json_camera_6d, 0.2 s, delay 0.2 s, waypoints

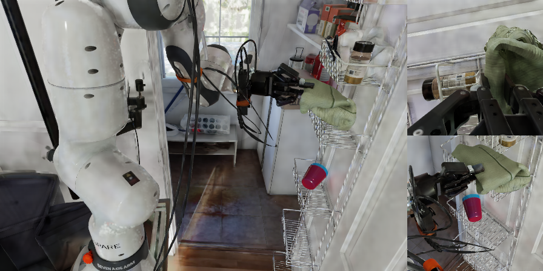R 294 -129 708, 85 22 -48, 15 76 63, 21. Camera 673, 1 -85 -53
{"arm": {"position": [0.294, -0.129, 0.708], "rotation": [-0.505, 0.605, -0.615, 0.151, 0.764, 0.627], "gripper": 0.021}}

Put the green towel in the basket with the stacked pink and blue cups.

{"arm": {"position": [0.296, -0.109, 0.692], "rotation": [-0.544, 0.543, -0.640, 0.096, 0.798, 0.595], "gripper": 0.000}}
